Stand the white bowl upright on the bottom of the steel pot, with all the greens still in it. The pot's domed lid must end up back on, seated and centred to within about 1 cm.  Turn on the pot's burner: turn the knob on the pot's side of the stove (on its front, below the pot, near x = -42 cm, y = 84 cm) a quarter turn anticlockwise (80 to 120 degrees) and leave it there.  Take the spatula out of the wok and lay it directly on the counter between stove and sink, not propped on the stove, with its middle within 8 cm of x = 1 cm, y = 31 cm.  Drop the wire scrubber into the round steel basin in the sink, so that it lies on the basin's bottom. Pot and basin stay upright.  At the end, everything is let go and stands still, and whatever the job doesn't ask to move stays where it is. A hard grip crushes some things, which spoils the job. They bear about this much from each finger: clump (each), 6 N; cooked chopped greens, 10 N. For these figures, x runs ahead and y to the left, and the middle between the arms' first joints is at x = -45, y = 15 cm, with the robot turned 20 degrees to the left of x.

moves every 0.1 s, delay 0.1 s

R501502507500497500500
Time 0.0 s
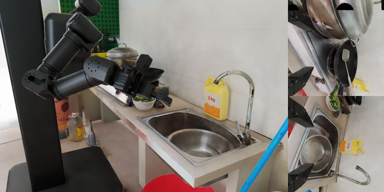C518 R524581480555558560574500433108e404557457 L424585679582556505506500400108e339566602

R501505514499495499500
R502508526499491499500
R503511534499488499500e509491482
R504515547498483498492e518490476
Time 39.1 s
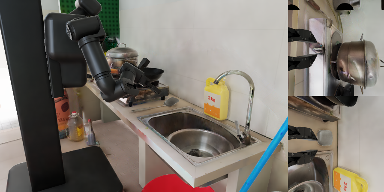C518 R526602590569562539549500413031e469569483 L384605713580533549552501415037e317533623

L500504496
L500504496
L500504496
L500504496
L500503497
L499502498
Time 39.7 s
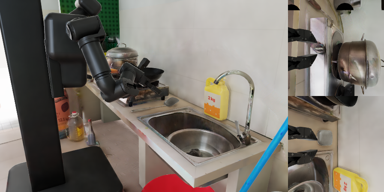C518 R526602590569562539549500413031e469569483 L384606713581534549552501414037e318534623

L499502499
hold
hold
hold
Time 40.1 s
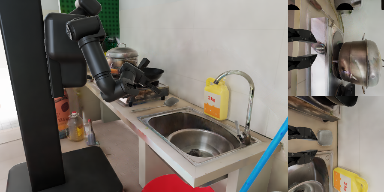C518 R526602590569562539549500413031e469569483 L384606712580534549551501414037e318534624

hold
L504501502
L508503505
L517507510
L523510514
L525510514500500499495
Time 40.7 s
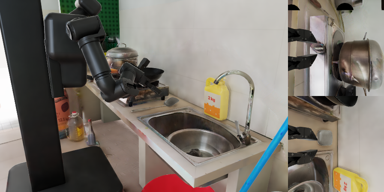C518 R526602590569562539549500413031e469569483 L389609715580535548551501414037e320536626

L522509513500499499495
L516507510500499499490
L511504507501500500490
L505502504501500500490
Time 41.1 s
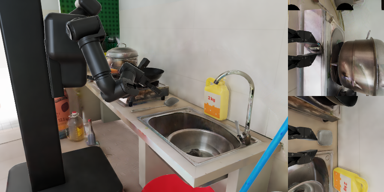C518 R526602590569562539549500413031e469569483 L397612720580534549552501414027e324541630

L502500502500500500490
L501500501500500500490
L500500501500500500490
L500499501497499498491
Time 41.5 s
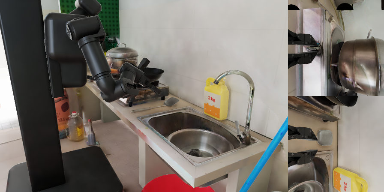C518 R526602590569562539549500413031e469569483 L398612721580534549552501414015e324541631

L500499500494497496493
L501499500487494492494
L500499499481492489495
L500499499475490485495
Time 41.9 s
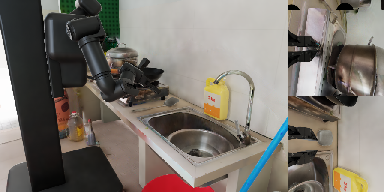C518 R526602590569562539549500413031e469569483 L398612721580534549556483419009e324541630

L500499499470488482495
L500499499467487481505
L500499499466486481500
L500499499467486481500e498501492
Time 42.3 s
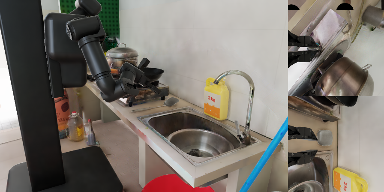C518 R526602590569562539549500413031e469569483 L398612721580534549558436450010e322539628

L500499500467487481500e499504493
L500499500467487481500
L500499500468487481500
L500499500474489484500
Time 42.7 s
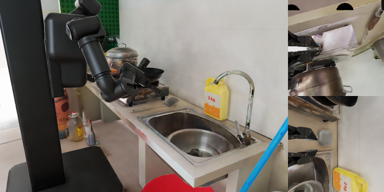C518 R526602590569562539549500413031e469569483 L398612721580534549536407507010e321540626

L500499500479491488500
L500499500486494492500
L500499500492496495500
L500499500496498497523
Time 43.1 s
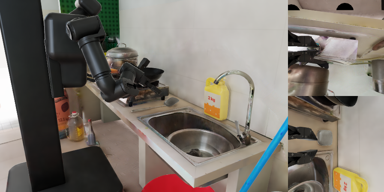C518 R526602590569562539549500413031e469569483 L398612721580535549521407531010e322541626

L500499500499500499523
L496497498500500500518
L493496497500500500507
L483493491
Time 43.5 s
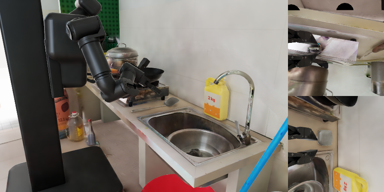C518 R526602590569562539549500413031e469569483 L397612720580535548521408532031e321540625

L476490487
L472490486
L473489486
L480492490
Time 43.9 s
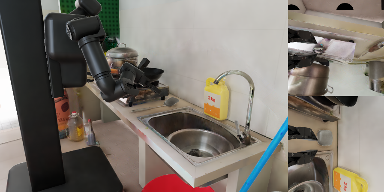C518 R526602590569562539549500413031e469569483 L387607714580534548520407532031e317535620

L487495494
L495497497
L498499499
hold
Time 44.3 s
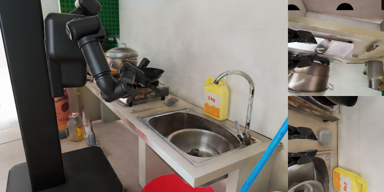C518 R526602590569562539549500413031e469569483 L384606713580535549520408532031e316533618

hold
hold
hold
hold
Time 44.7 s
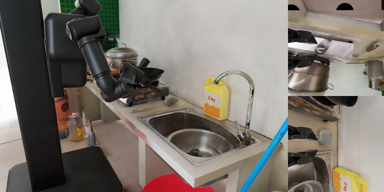C518 R526602590569562539549500413031e469569483 L384606712580535549520408532031e316533618

hold
hold
hold
hold
